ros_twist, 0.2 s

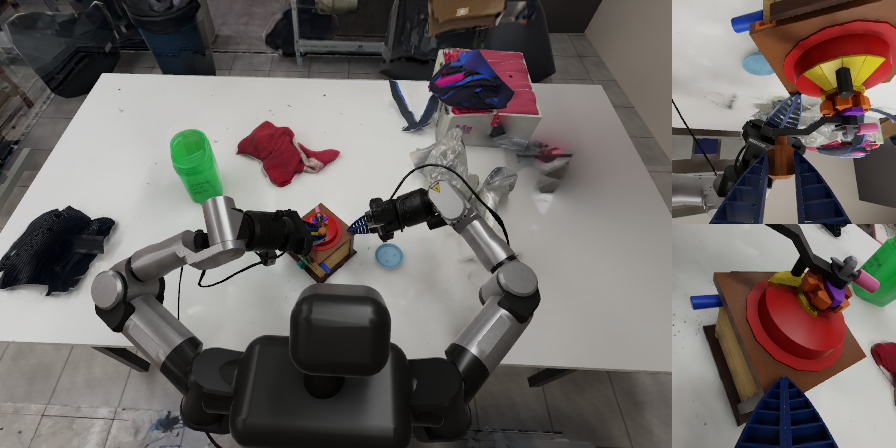R 456 -47 138, -2 83 -56, 85 31 42, 0. L 378 35 240, 42 -64 -65, 84 55 0, 20. Camera -130 -32 1051, 55 3 -83, 5 -100 0

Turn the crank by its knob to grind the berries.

right_twist: {linear: {x: -0.002, y: 0.001, z: 0.000}, angular: {x: 0.00, y: 0.00, z: 0.00}}
right_gripper: {position: 0.000}
left_twist: {linear: {x: -0.006, y: 0.029, z: 0.000}, angular: {x: 0.00, y: 0.00, z: 0.00}}
left_gripper: {position: 0.000}
